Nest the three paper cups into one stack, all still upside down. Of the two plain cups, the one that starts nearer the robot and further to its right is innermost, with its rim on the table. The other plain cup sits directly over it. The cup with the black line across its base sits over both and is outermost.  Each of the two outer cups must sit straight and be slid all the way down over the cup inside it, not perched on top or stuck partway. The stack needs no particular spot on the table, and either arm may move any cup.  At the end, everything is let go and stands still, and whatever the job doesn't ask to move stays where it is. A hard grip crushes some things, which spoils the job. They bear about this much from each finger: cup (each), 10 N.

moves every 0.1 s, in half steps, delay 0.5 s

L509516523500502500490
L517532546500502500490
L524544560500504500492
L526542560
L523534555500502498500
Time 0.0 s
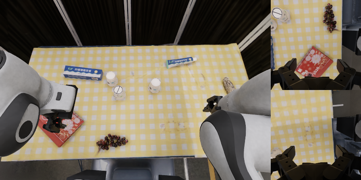C569 R572639270499600496493496400085e562552154 L446637278499600499494499400085e438553160

L515522536
L516526540500504500500
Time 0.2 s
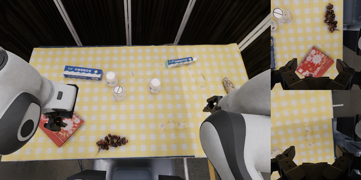C569 R572639270499600496493496400085e562552154 L447639281499600499493499400079e438552163

L521530547
L526542558500504500500
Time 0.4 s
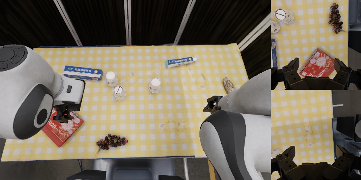C569 R572639270499600496493496400085e562552154 L449644287499600499492499400075e439548172

L516530542
L514522538
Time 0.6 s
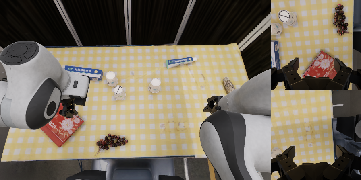C569 R572639270499600496493496400085e562552154 L451648292499600498491498400075e439547179

L517526544502502500500
L524544559500504500500
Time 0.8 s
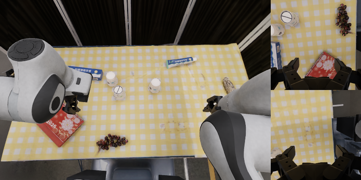C569 R572639270499600496493496400085e562552154 L453650296499600499490499400075e440546184

L517534544
L514524540
